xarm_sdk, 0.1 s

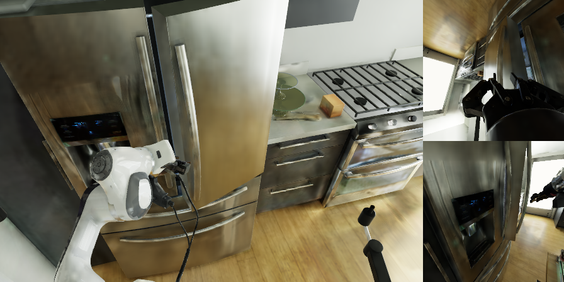R 365 -99 657, 56 -52 -65, 66 75 -2, 45. Camera -268 -109 1322, 73 -11 -68, -17 -99 -2
arm.set_servo_cartesian([364.8, -98.9, 657.3, -177.8, 49.5, 140.0])
arm.set_gripper_position(435)

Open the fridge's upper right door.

arm.set_servo_cartesian([389.9, -118.5, 688.3, -179.2, 62.5, 129.5])
arm.set_gripper_position(440)
